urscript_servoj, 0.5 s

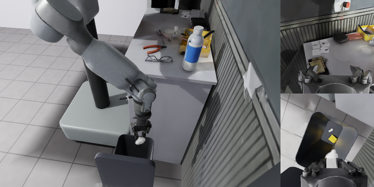R joints -9 32 -68 60 -19 9 -51, 409 -518 -258, -4 -17 -99, 89 44 -11, 26. L joints 133 -49 -112 -123 -52 34 48, 298 449 215, 77 -30 -57, -37 -93 -1, 89. Camera 479 -927 477, -11 70 -71, 99 16 0
servoj([-0.1502, 0.5643, -1.1798, 1.0552, -0.3273, 0.1587, -0.8839]) # right
rq_move(180) # right
servoj([2.3251, -0.8632, -1.9541, -2.1541, -0.8989, 0.5921, 0.8401]) # left
rq_move(0) # left

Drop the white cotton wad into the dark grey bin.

servoj([-0.2542, 0.6805, -1.2777, 0.9096, -0.4197, 0.1063, -0.7656]) # right
rq_move(188) # right
